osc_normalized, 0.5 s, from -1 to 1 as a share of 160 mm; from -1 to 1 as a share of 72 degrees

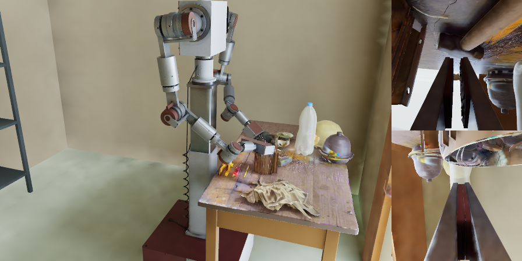R 387 -49 176, 42 87 -25, -90 43 0, 0. L 347 138 100, 75 -19 -64, 14 98 -12, 5. Base. Camera 597 -1788 884, -32 88 -34, 94 34 0

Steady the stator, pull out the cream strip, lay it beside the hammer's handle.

[0.000, 0.000, 0.000, 0.000, 0.000, 0.000, 1.00, -0.406, -0.010, -0.224, 0.091, -0.028, -0.227, 1.00, 0.000, 0.000, 0.000]
